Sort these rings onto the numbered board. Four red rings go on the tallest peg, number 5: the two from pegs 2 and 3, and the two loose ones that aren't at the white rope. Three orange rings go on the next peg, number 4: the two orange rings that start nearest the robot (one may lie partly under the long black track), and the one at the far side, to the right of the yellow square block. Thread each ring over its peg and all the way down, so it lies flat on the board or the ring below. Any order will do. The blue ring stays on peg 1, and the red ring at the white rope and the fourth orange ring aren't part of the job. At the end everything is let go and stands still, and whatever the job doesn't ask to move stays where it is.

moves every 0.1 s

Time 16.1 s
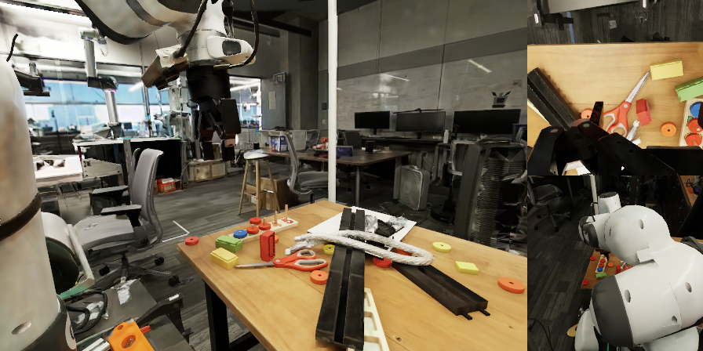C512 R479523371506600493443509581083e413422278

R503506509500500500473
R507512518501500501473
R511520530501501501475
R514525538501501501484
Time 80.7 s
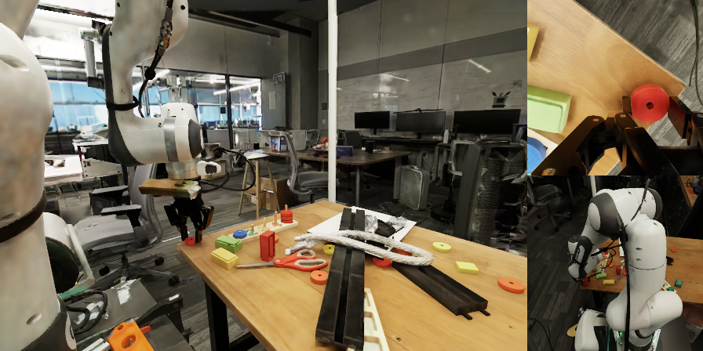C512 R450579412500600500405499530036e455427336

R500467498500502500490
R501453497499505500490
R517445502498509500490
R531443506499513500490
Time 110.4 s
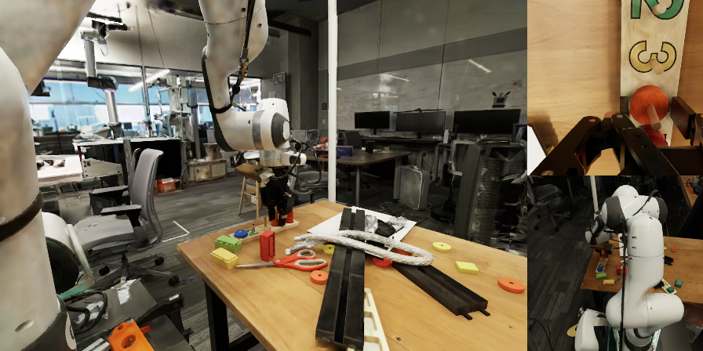C512 R508577433500600500443500582045e474441345

R499499499500500500509
R501486500
R502473501
R503456497500504500500
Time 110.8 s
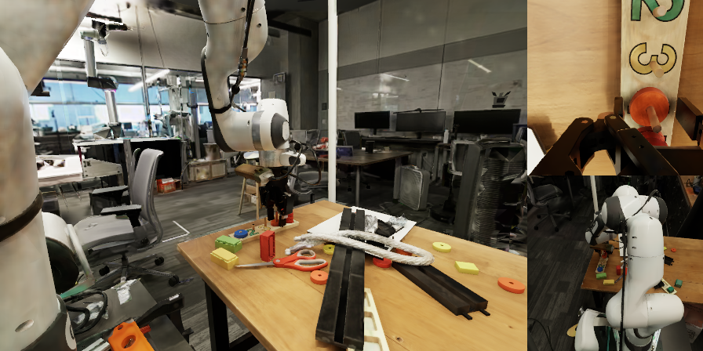C512 R509576433500600501443499582050e474440344

R503441491500509500500
R504445475499515501500
R504455460499520503500
R501471458498518503500
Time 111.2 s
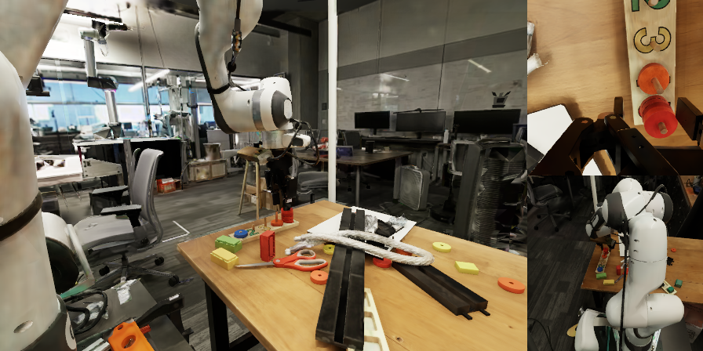C512 R512564430502600502455499589050e470434338

R502483452498519503500
R502489450498520503500
R500490458499518503500
R502490457500519503500
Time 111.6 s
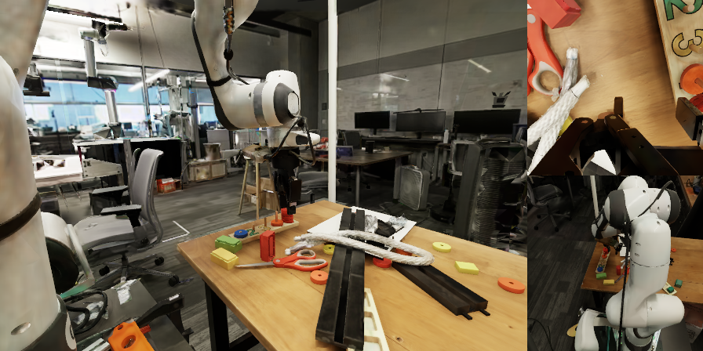C512 R515563417501600499472501596050e468429332

R503489457501521502500
R502489463502518502500
R503490460502519501500
R504490458502521501500
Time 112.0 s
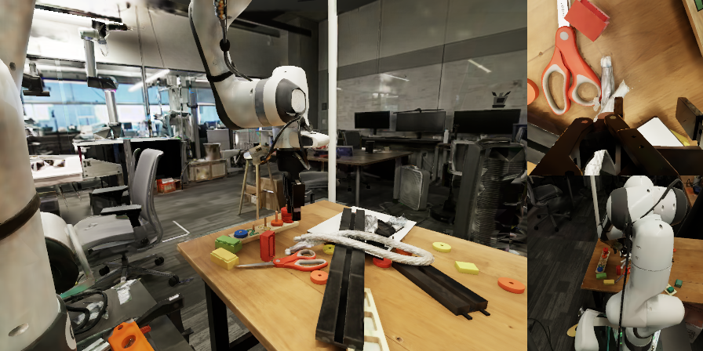C512 R519563405501600499491501600050e466426327

R502490463502518501500
R503490461502519501500
R504490459502521501500
R503490465502518501500
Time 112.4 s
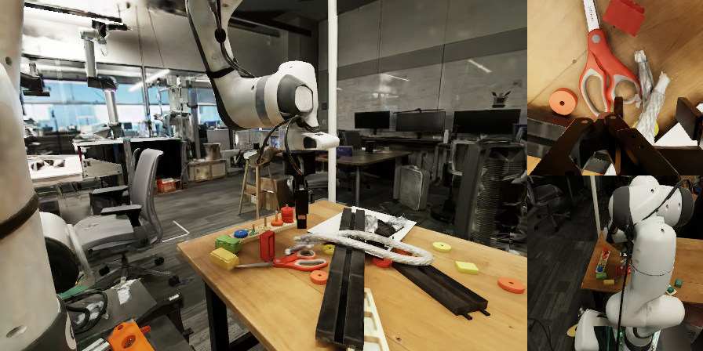C512 R522563393501600499510501599050e464424323

R504490463502519501500
R505491461502520501500
R503491467502518501500
R504495465503519501500
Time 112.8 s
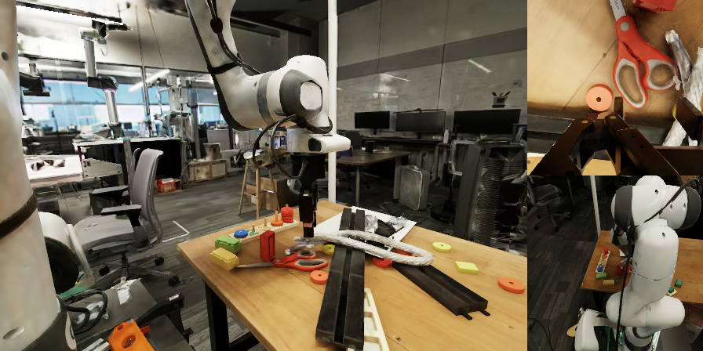C512 R525563382501600498528501596050e462422318

R504497466503519501500
R504499468502518501500
R501497478502513501500
R500499485502509501500
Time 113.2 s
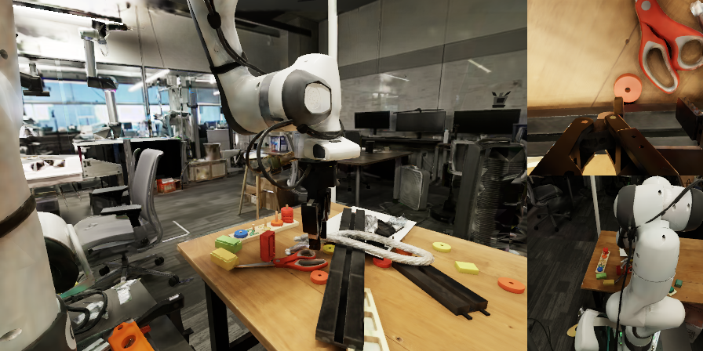C512 R527564372501600498543501590050e462421316

R499501490502507501500
R499503491502506501500
R500504492502505501500
R501504493502504501500
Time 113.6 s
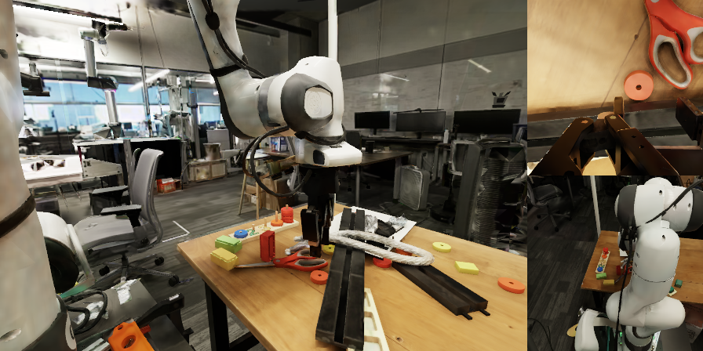C512 R527566369501600499547501588050e462421315

R501503496502503501500
R501504499502503501500
R501505501
R500507502
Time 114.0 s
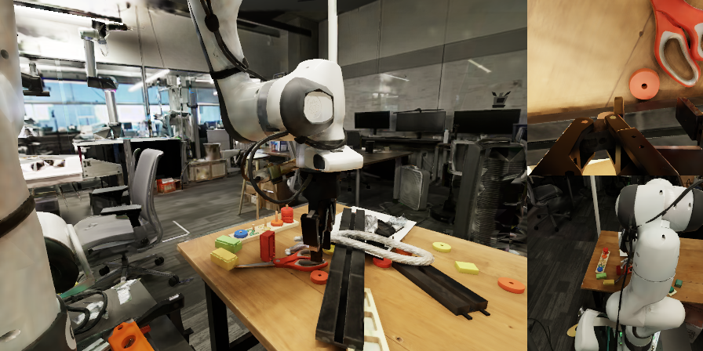C512 R528568367501600499548500588050e463421315

R501508502
R501505502
R501503503
R501500503
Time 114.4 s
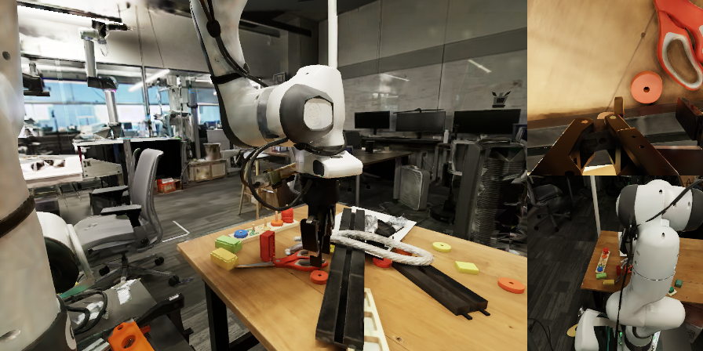C512 R527570367501600499549500587050e464422316

R501499503
R502498503
R502498503
R502498503
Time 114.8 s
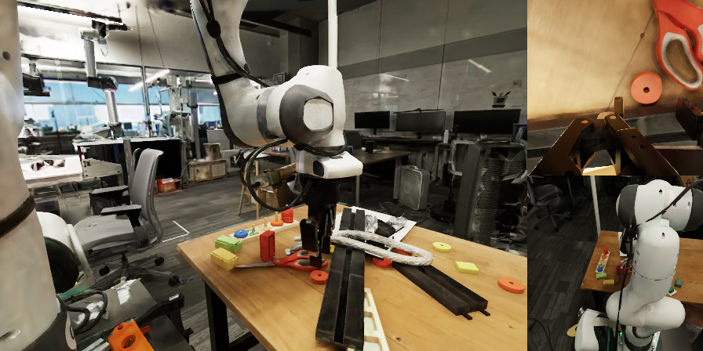C512 R527570367501600500550500587050e464422316

R502498503
R502498503
R501498502
hold
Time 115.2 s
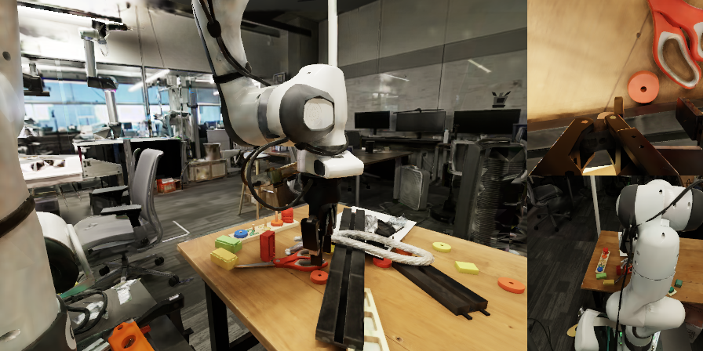C512 R528570368501600501550499586050e464422316

hold
hold
hold
hold
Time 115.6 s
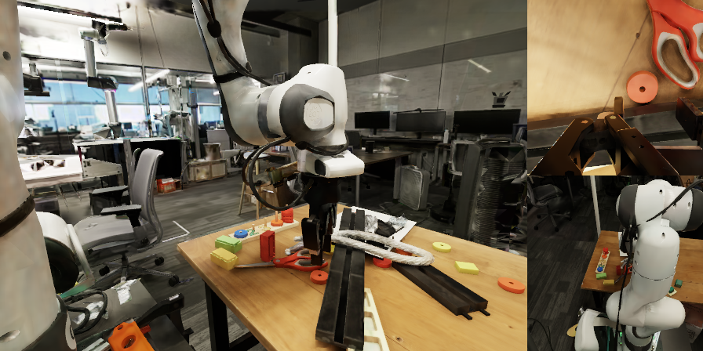C512 R528570368500600501549499587050e465422316

R498502500
R498504500
R498507501
R499510501
R500512501
R501510502
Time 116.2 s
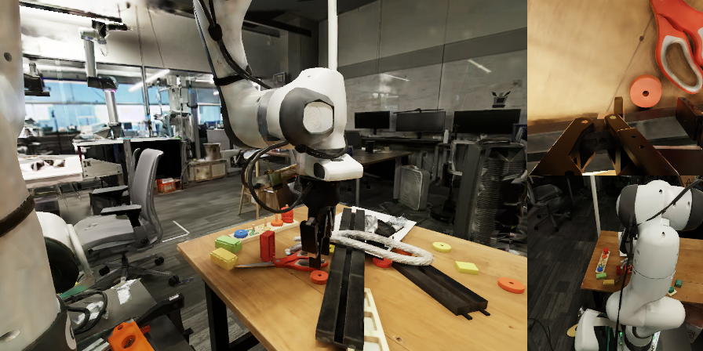C512 R527571368499600500549500587050e465422317

R503510502
R503511502
R503512502
R503510502
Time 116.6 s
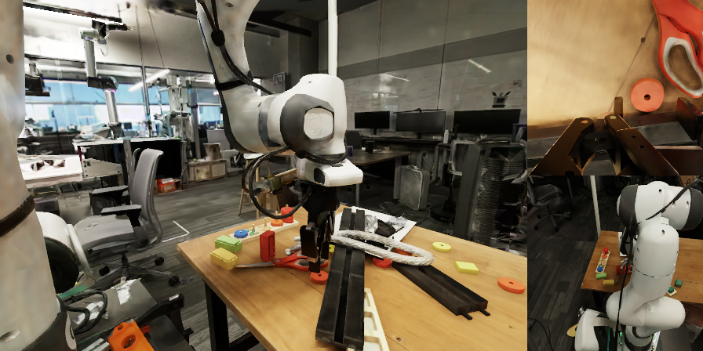C512 R527574368499600500549501587050e467423318

R504510501
R504510500
R504510500
R503509499
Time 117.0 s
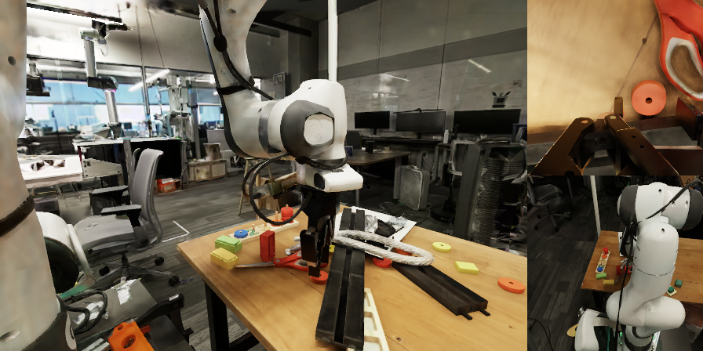C512 R527576368499600500549501587050e468424319

R503507500
R503505500
R503504500
R504503500
